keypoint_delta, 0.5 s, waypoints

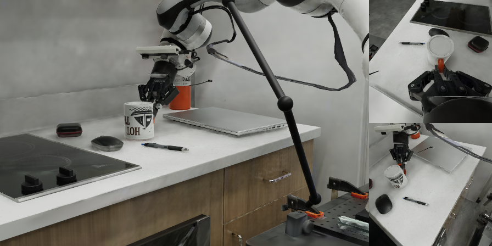R -100 252 1434, -27 77 -58, -89 2 45, 16. Camera 316, 0 20 98, 100 0 0

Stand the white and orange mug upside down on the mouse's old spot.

R500510515472472482501471467
